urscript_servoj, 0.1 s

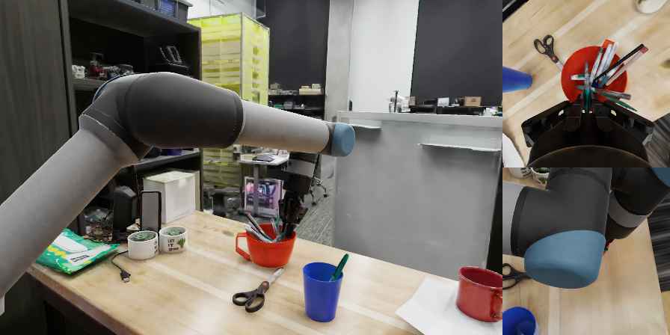R joints -192 -43 51 -82 -91 204, 734 -23 88, -29 5 -96, 57 81 -13, 11. Camera -40 -407 426, 82 54 -19, 55 -84 2
servoj([-3.3510, -0.7432, 0.8954, -1.4267, -1.5847, 3.5628])
rq_move(221)

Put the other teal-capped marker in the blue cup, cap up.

servoj([-3.3520, -0.7442, 0.8922, -1.4285, -1.5859, 3.5622])
rq_move(255)
